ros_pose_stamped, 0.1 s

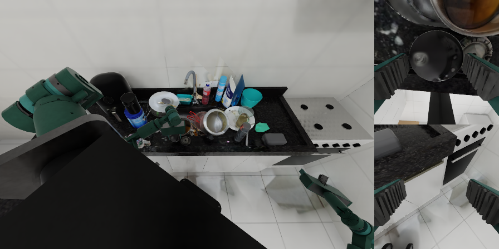R 562 -455 99, 75 2 -66, 2 -100 -1, 80. L 337 352 71, 0 1 -100, 66 -75 0, 70. Base. Head 34 56. Camera 50 45 846, 46 32 -83, 56 -83 -1
right_pose: {position: {x: 0.5623, y: -0.4546, z: 0.0994}, orientation: {x: -0.911, y: -0.005, z: -0.413, w: 0.007}}
right_gripper: {position: 0.0800}
left_pose: {position: {x: 0.3369, y: 0.3523, z: 0.0709}, orientation: {x: -0.936, y: -0.351, z: -0.002, w: 0.002}}
left_gripper: {position: 0.0698}
base: {forward: 0.0000, left: 0.0000, turn_left: 0.000}
head: {pan: 0.601, tilt: 0.978}

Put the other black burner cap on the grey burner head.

right_pose: {position: {x: 0.5623, y: -0.4546, z: 0.0994}, orientation: {x: -0.911, y: -0.005, z: -0.412, w: 0.006}}
left_pose: {position: {x: 0.3462, y: 0.3275, z: 0.0733}, orientation: {x: -0.943, y: -0.333, z: -0.001, w: 0.003}}
left_gripper: {position: 0.0642}
